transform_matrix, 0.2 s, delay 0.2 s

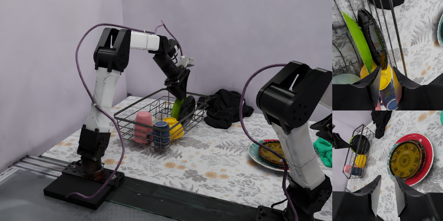R 253 -338 181, 83 49 -26, 15 -65 -75, 26. L 427 150 158, 32 -51 -80, -37 -84 39, 22. Camera -684 -224 579, 86 35 -38, 37 -93 0
right matrix: 0.537 0.146 0.831 0.253 -0.582 -0.649 0.490 -0.338 0.611 -0.747 -0.263 0.181; gripper: 0.026
left matrix: 0.872 -0.373 0.317 0.427 -0.177 -0.844 -0.506 0.150 0.456 0.385 -0.802 0.158; gripper: 0.022

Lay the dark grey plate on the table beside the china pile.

right matrix: 0.537 0.144 0.831 0.253 -0.582 -0.650 0.489 -0.338 0.611 -0.746 -0.265 0.181
left matrix: 0.881 -0.366 0.301 0.430 -0.182 -0.848 -0.497 0.137 0.437 0.383 -0.814 0.134
